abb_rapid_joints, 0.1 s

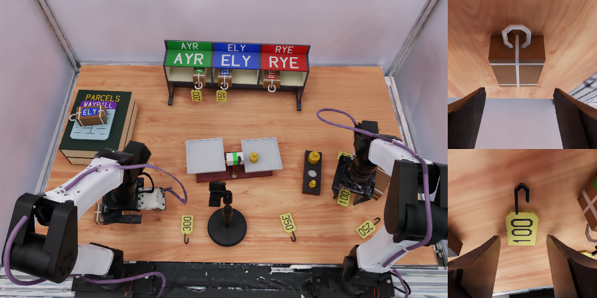R joints -6 95 51 -44 1 15, 236 -327 20, 5 -3 -100, -35 -94 1, 53. L joints -15 78 40 -59 -15 69, 174 338 57, -4 27 -96, -99 -10 2, 73. Camera -164 16 965, 50 1 -86, 2 -100 0
T_ROB_R: MoveAbsJ [-5.7,94.7,50.5,-43.5,0.5,14.8], vmax, fine, tool0;
T_ROB_R: g_MoveTo 52.9;
T_ROB_L: MoveAbsJ [-14.9,78.1,40.4,-58.9,-14.7,69.2], vmax, fine, tool0;
T_ROB_L: g_MoveTo 73.4;

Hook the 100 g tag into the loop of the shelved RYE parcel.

T_ROB_R: MoveAbsJ [-5.9,95.3,50.0,-40.0,0.3,14.8], vmax, fine, tool0;
T_ROB_R: g_MoveTo 52.7;
T_ROB_L: g_MoveTo 73.6;
